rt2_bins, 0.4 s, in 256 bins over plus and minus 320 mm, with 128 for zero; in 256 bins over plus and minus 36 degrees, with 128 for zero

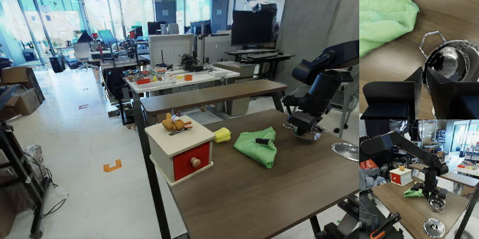R 519 -90 49, 13 5 -99, 31 -95 -1, 5. Camera 199 450 365, 84 -30 -46, -36 -93 -4

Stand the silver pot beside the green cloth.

0 128 128 124 127 128 126 255
